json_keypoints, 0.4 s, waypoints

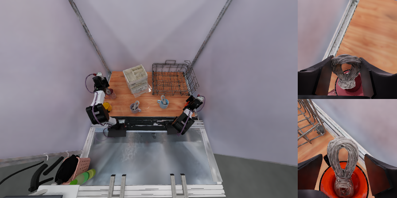R 228 -535 105, 68 -66 -33, -70 -71 -2, 80. L 427 443 204, 85 29 -44, 31 -95 -4, 48. Camera -164 3 936, 47 -4 -88, -4 -100 2
{"right": {"points": [146.4, -456.1, 144.4, 262.8, -499.4, 106.3, 193.0, -570.5, 104.2]}, "left": {"points": [324.8, 408.0, 256.5, 437.2, 410.9, 202.3, 415.9, 475.8, 204.9]}}

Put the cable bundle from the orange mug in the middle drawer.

{"right": {"points": [151.6, -458.5, 143.4, 268.2, -501.8, 108.2, 202.1, -571.6, 106.3]}, "left": {"points": [312.3, 364.3, 350.5, 419.3, 368.4, 294.9, 416.7, 393.1, 297.3]}}
